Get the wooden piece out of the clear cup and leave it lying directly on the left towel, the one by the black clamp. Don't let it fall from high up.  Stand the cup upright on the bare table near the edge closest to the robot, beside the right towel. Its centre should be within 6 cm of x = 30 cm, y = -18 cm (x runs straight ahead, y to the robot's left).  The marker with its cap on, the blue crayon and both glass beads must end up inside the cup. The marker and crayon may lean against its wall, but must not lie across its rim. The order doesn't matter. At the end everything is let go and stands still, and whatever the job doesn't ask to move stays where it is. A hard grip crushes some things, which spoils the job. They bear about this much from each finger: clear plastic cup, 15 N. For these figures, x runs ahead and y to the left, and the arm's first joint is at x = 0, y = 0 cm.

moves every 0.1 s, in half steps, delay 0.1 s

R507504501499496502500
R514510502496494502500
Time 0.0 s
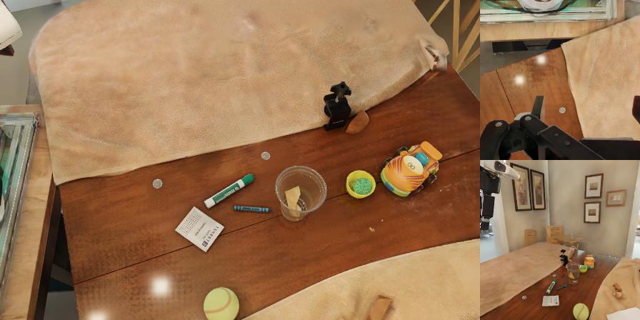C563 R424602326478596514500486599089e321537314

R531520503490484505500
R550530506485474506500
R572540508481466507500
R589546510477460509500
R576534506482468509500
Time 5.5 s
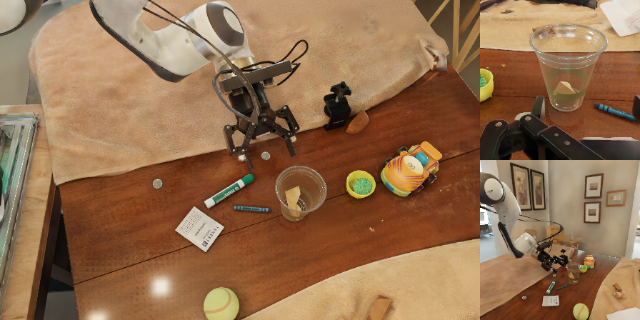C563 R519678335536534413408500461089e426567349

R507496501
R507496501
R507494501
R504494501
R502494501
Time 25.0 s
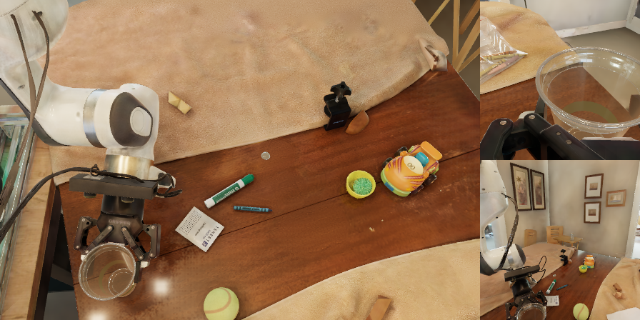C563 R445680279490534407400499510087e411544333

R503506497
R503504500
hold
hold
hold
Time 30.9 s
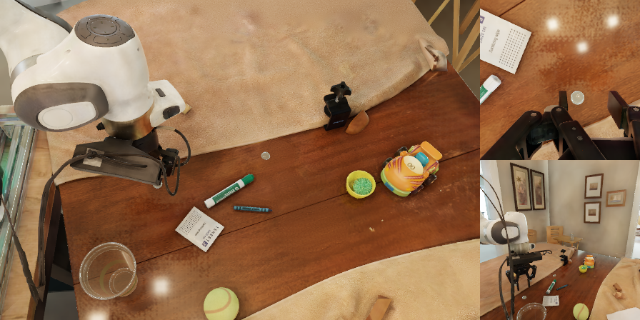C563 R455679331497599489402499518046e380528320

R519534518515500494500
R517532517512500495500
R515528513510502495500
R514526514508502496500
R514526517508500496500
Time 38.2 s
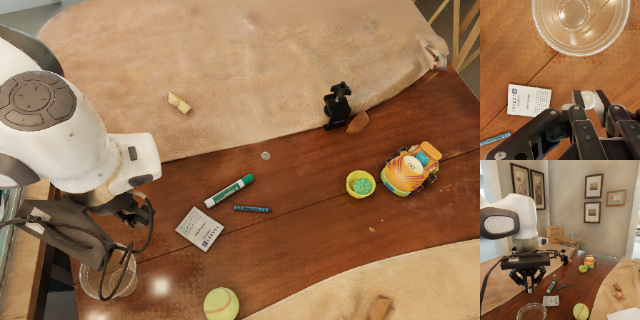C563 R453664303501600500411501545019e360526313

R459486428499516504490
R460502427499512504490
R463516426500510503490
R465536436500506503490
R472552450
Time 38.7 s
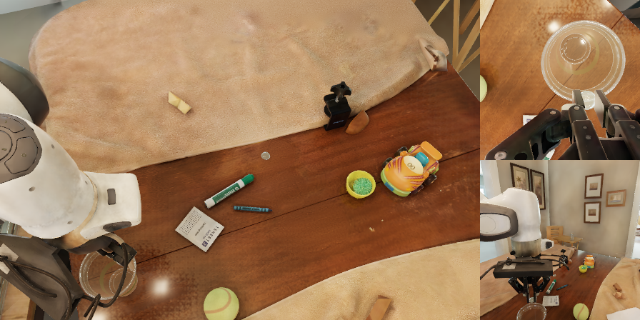C563 R448663289501600501416500554019e357526312

R482548469
R487550484
R492546491
R494542495
R494538498
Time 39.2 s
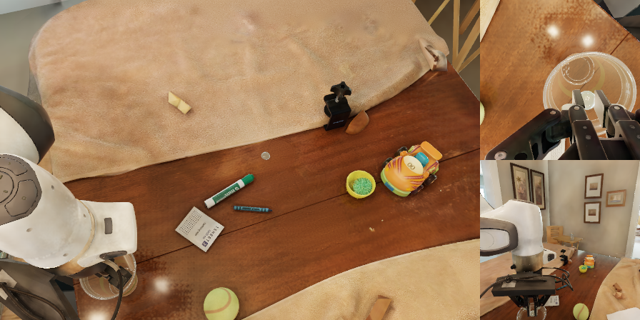C563 R446671284500600500416500555019e364526310

R494526500
R495522503
R496520505
R498522506
R496522507
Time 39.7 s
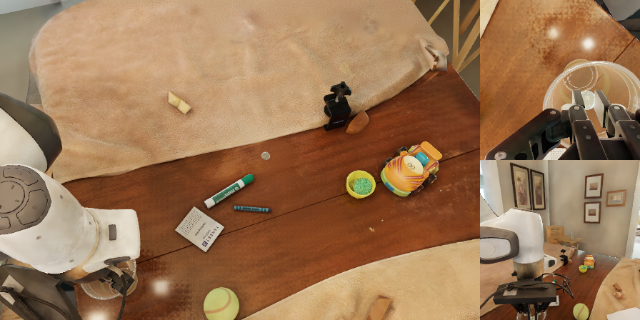C563 R446675283499600500416500555019e369527310

R496520507
R495516506
R495512506501502498514
R495508506501502498510
R496504507501502498510
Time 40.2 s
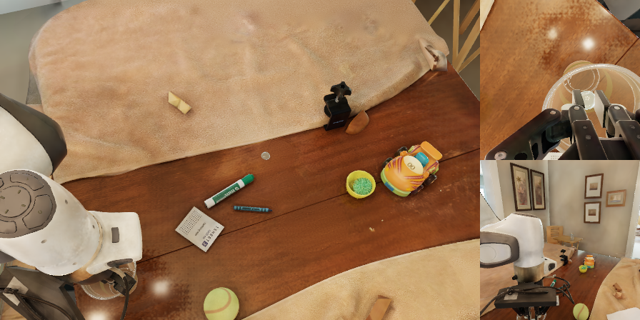C563 R445678283499600500416499555027e372527310

R496502507
R498502506
R498502506
R496502505
R497500503
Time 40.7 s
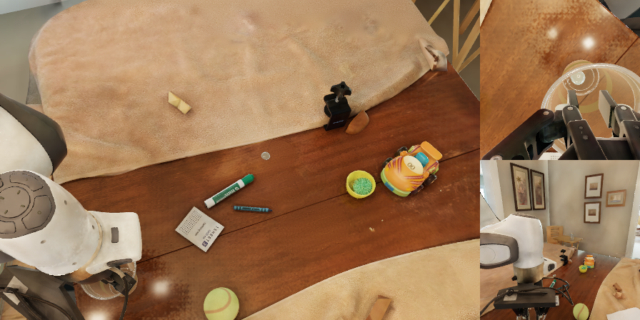C563 R445678283499600500417500555029e373527310

hold
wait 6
R500492500
R499486502
R499466502
R496448502
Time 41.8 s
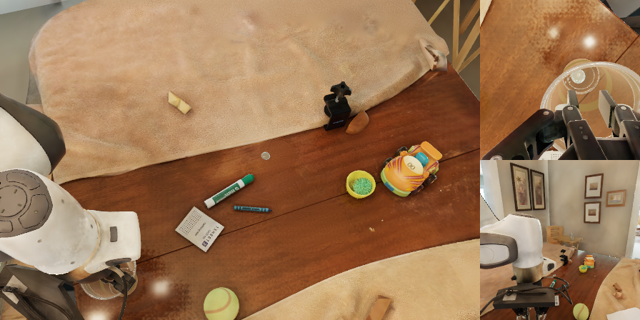C563 R446678283501600500417501555029e371527310

R499428507
R502412510
R521414525497504503500
R539424538496506505500
R531448531495506506500
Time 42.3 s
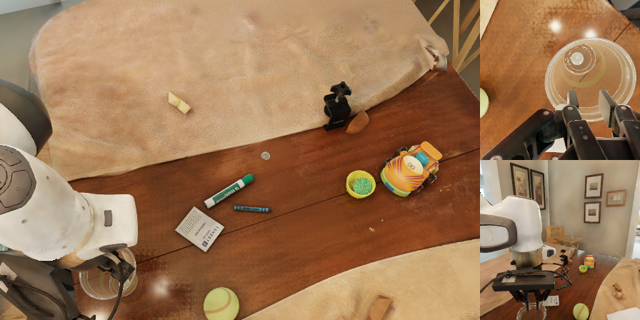C563 R449666287503600502417501556029e360526310

R540474539496508507500
R549492544498510509500
R558500552498510509500
R569510558498510512500
R572518561498512512500
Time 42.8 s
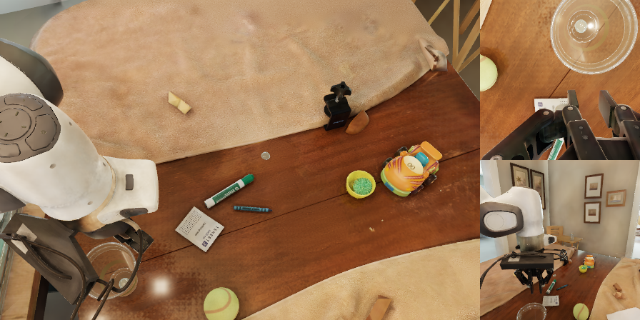C563 R457661296505600501420503559029e360526312

R575524561498512512500
R577528560497512510518
R580532560498512509518
R582534561498514509514
R583536563498514506500
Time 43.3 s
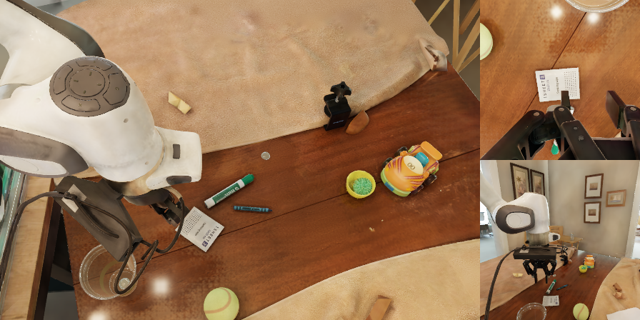C563 R469663309503600501424501565045e373527315

R585536564498514506500
R585538564498514506500
R586538565498512506500
R586540565499512504500
R586540565499512504500
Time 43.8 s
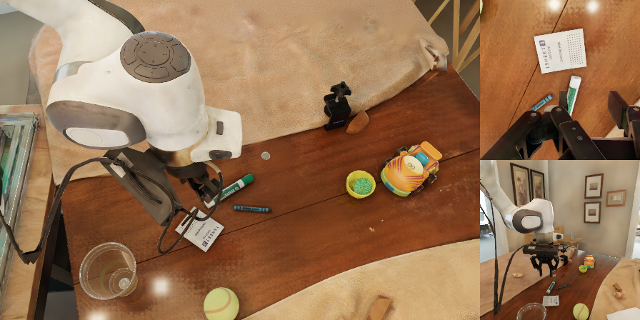C563 R483667322502600501429501570046e388530319

R585542567499514504500
R587542568499514504500
R585542570498514506500
R584542571498514506500
R581544571499514507500
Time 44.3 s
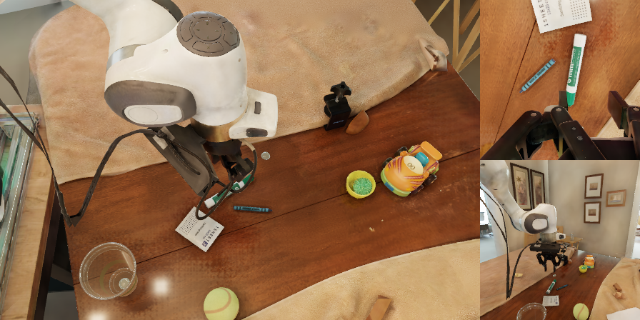C563 R496670333503600501434502575046e399535323

R577544567499512507500
R571550565499512510500
R563552559499512510500
R555552552499512510500
R543546539498508509500
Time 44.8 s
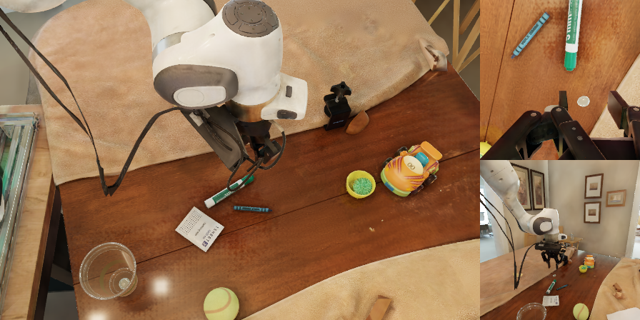C563 R508675344504600501439502579046e410542328

R534544531498508509500
R525542526499506510500
R520540522499506510500
R517536520499506510500
R513534519499506510500
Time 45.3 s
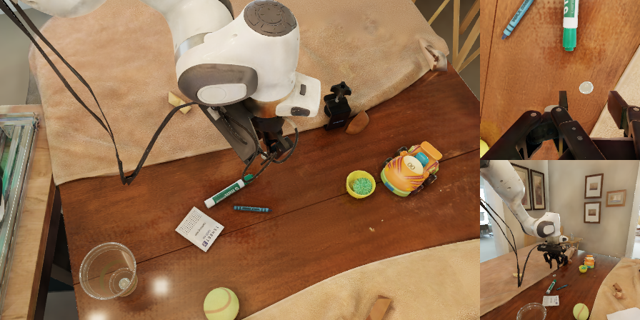C563 R514680349504600500442502581046e416548331

R509530518498504509500
R507530516498504509500
R507532516498504509500
R507532514498504509500
R504528511498504509500
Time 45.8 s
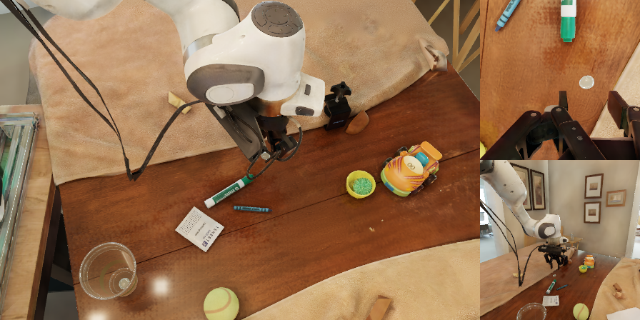C563 R516683351504600500443502582046e418550333

R502524507499504507500
R499520504499502507500
R499518504499502507500
R499518504499502507500
R499518504499502507500
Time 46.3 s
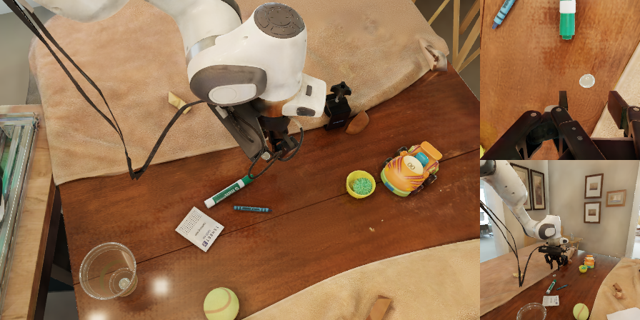C563 R517684352503600500443502582046e419551333

R498516506499502507500
R499512504500502506500
R499506502
hold
R500498497
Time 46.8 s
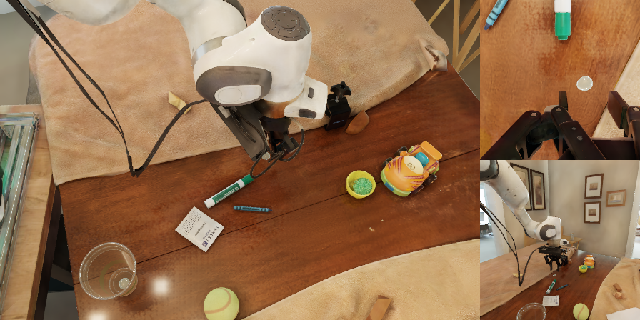C563 R517687353500600500444500583046e421553334

R500496497
R498496499
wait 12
R497500497
R496500499
R496500499
R496504499500498500488
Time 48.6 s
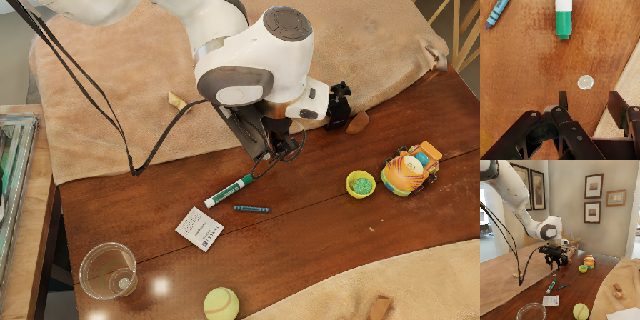C563 R517686353500600500444500583046e421553333

R496508499500498500488
R497514500500498500492
R497518500
R502520501
R503522503
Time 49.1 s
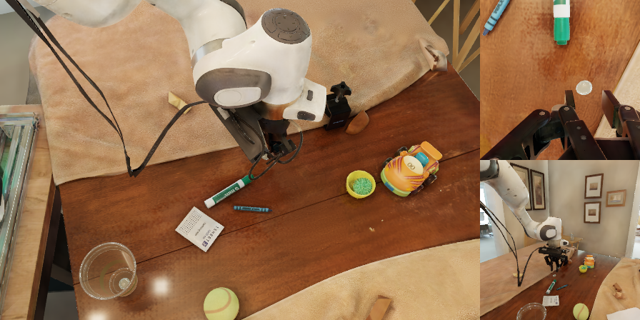C563 R515687352499600500444499583035e421553333

R505526504
R507526504
R509530505
R512532505
R515532504
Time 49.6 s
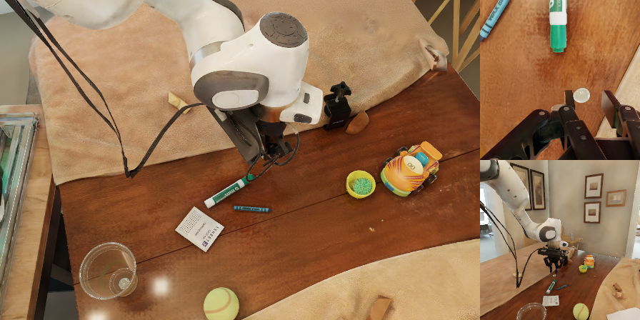C563 R513689352497600500444499583035e422554333

R517534504500500494500
R519534506501500493500
R519532506501500493500
R520532507501500493500
R520530507501500493500
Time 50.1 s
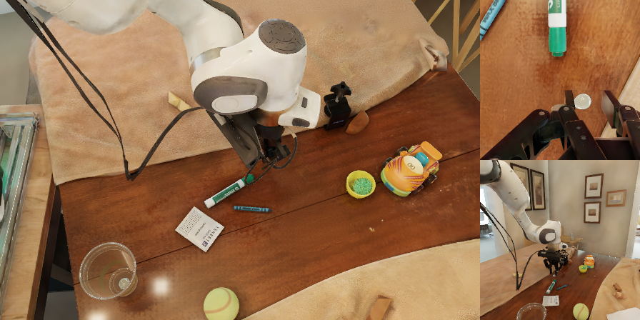C563 R513692352497600500444499583035e423555334

R520528507501500493500
R522528505501500493500
R522526505
R523526507
R523524507
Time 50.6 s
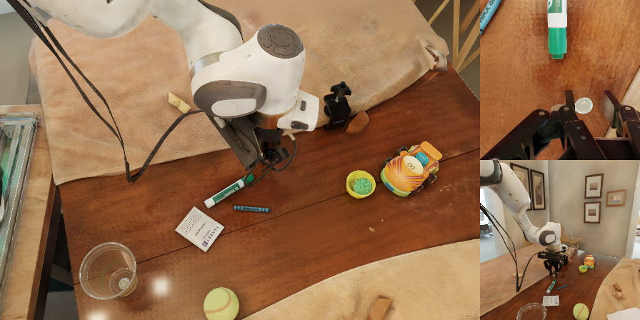C563 R513695352497600499444499583035e423556334

R523524507
R523522507
R523520507
R523518507502500494466
R525518508502500494466
